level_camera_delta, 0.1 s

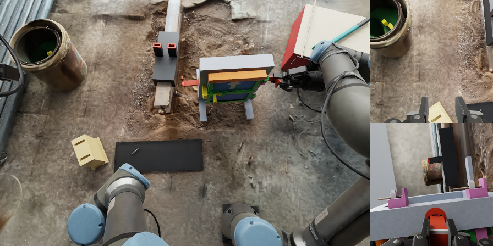R 326 689 376, -99 1 13, -1 99 -13, 23. L -430 396 234, 3 94 33, 100 0 -7, 35. Camera 831, -4 96 27, 100 4 0

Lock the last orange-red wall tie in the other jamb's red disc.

R499498499488500500477 L500500500500500500501
